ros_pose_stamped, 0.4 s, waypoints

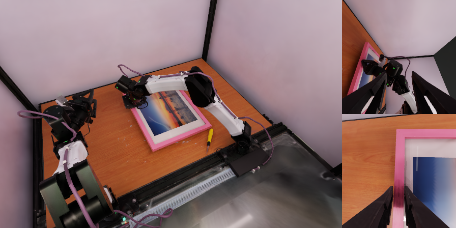R 454 69 73, 56 11 -82, 4 -99 -11, 20. L 348 226 283, 78 -63 0, -6 -8 100, 48. Camera -250 178 782, 59 -29 -76, -44 -90 0
right_pose: {position: {x: 0.4539, y: 0.0688, z: 0.0725}, orientation: {x: -0.953, y: -0.003, z: -0.296, w: 0.058}}
right_gripper: {position: 0.0200}
left_pose: {position: {x: 0.3479, y: 0.2257, z: 0.2832}, orientation: {x: 0.652, y: 0.274, z: 0.337, w: 0.622}}
left_gripper: {position: 0.0480}

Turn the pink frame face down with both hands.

right_pose: {position: {x: 0.4545, y: 0.0626, z: 0.0897}, orientation: {x: -0.953, y: 0.005, z: -0.290, w: 0.090}}
right_gripper: {position: 0.0005}
left_pose: {position: {x: 0.3486, y: 0.2258, z: 0.2833}, orientation: {x: 0.657, y: 0.273, z: 0.339, w: 0.616}}
left_gripper: {position: 0.0473}
